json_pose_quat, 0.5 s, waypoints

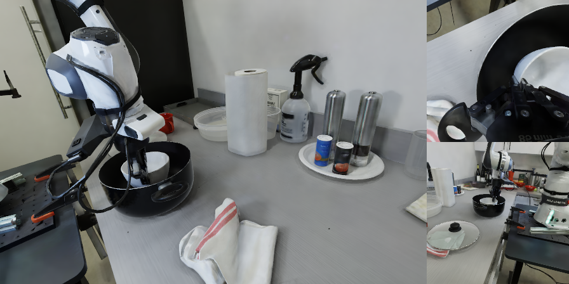R 359 -183 80, 7 17 -98, 41 89 18, 6. Camera 250 -668 387, 51 74 -43, 79 -60 -9
{"arm": {"position": [0.359, -0.183, 0.080], "rotation": [0.016, 0.213, 0.973, 0.091], "gripper": 0.006}}

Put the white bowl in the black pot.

{"arm": {"position": [0.360, -0.191, 0.066], "rotation": [0.021, 0.213, 0.973, 0.084], "gripper": 0.022}}
